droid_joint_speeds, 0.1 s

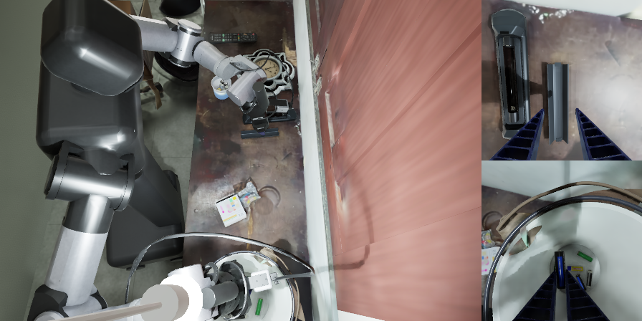R joints 28 -63 -47 -124 -80 80 -88, 277 -470 228, 49 5 -87, 6 -100 -3, 14. L joints -55 27 -46 -84 41 85 40, 444 65 62, 27 -6 -96, -9 -99 4, 45. Camera 251 -472 1117, 7 37 -93, 98 -19 0

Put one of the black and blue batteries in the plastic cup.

[-0.01, -0.01, -0.13, -0.11, -0.06, 0.04, 0.15, 1.00, 0.04, 0.06, 0.03, -0.12, 0.01, 0.01, -0.02, 0.56]
